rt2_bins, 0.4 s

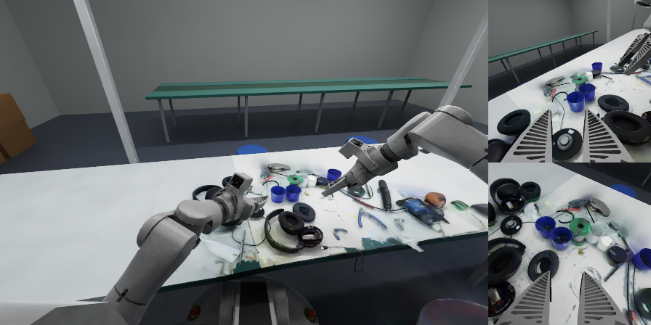R 349 -284 117, 41 35 -85, 71 -70 6, 55. L 307 -13 129, 78 -46 -41, -57 -81 -17, 59. Base. Camera -237 26 578, 86 1 -51, 2 -100 0

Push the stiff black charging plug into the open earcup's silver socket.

0 114 122 125 118 140 151 156 103 100 125 133 126 110 147 128 128 128
